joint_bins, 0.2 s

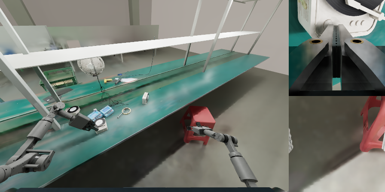R joints -99 96 111 -99 25 45 -13, 590 -432 24, 72 1 -70, 1 -100 0, 81. L joints 55 85 -107 -62 -47 90 -36, 542 400 61, 13 -55 -83, 53 -67 52, 0. Torso joints 129. Base. Camera 54 2 781, 79 0 -61, 0 -100 0

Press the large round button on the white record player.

128 128 128 128 128 128 128 255 127 128 128 128 129 128 128 0 128 128 128 128
